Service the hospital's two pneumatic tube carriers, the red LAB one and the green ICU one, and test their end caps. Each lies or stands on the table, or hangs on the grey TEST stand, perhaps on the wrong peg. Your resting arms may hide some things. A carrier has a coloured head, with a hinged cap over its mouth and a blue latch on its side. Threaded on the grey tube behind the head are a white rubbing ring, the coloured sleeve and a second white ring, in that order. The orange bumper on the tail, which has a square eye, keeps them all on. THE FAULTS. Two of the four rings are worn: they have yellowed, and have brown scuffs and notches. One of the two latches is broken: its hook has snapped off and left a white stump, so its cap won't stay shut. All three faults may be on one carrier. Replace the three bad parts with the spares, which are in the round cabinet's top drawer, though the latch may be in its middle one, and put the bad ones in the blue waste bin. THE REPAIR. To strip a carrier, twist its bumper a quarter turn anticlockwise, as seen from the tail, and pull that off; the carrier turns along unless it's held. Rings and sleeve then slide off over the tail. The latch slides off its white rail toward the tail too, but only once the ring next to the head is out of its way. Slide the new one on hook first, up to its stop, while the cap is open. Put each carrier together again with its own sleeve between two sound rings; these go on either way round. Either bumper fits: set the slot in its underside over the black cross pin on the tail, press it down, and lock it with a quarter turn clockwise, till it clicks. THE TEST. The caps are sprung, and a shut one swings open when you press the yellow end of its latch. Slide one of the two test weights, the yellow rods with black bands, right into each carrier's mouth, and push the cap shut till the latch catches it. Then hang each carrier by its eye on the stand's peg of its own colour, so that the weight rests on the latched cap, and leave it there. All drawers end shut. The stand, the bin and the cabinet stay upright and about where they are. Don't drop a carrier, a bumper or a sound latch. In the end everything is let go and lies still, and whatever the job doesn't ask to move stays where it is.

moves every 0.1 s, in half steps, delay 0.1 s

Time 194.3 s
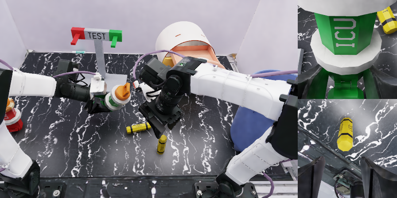C547 R519647351483597516569500573049 L472657389590541513500530405046

R504506495
R502504494
R502504494
R502504492
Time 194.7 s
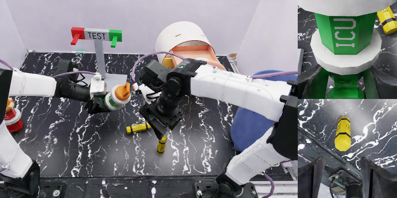C547 R519647352483597517567499574049 L472657389590541513500530405046

R502506492
R502504494
hold
hold
